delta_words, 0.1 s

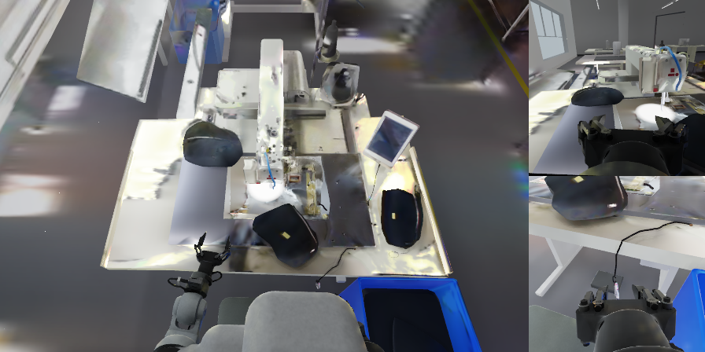R 259 1386 182, -24 64 73, 95 0 32, 45. L -190 1139 371, 18 27 95, 98 0 -18, 89. Camera 1350, -1 88 48, 100 1 0

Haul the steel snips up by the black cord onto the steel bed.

R left 3 down 3 away 6 cw 1 close 1
